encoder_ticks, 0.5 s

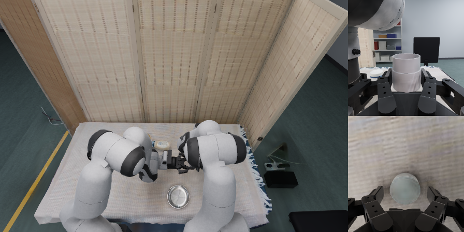R joints 12 25 -8 -132 9 157 -38, 520 -228 25, 0 0 -100, -18 -98 0, 75. L joints -34 29 6 -136 -119 95 120, 381 -195 155, 0 -100 0, -100 0 0, 45. Camera -125 -69 1141, 67 0 -74, 3 -100 3
2183,2336,1954,545,2147,3835,1610,75,1661,2378,2113,501,696,3129,3419,45

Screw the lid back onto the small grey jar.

2178,2347,1958,554,2148,3837,1608,75,1661,2378,2113,501,696,3129,3419,5
